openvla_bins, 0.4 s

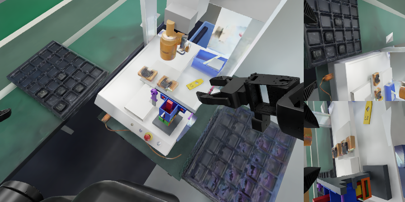R 186 -45 553, -49 -17 85, -74 61 -30, 69. L -512 0 564, 56 -27 78, 73 61 -31, 94. Camera 711, 0 -44 -90

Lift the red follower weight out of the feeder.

124 131 124 128 128 127 189 128 128 128 128 128 128 255
